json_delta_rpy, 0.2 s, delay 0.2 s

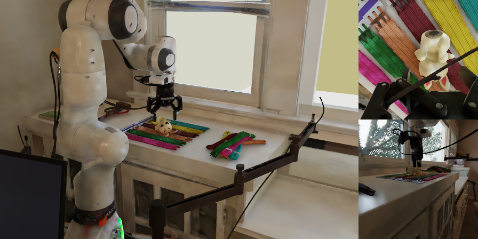R 520 -56 52, -2 3 -100, 59 -81 -4, 87. Camera -790 -459 513, 92 24 -32, 25 -97 1

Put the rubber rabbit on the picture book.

{"arm": {"position": {"x": -0.4, "y": 0.2, "z": -5.3}, "rotation": {"roll": -0.1, "pitch": 0.1, "yaw": -0.2}, "grip": 1.00}}
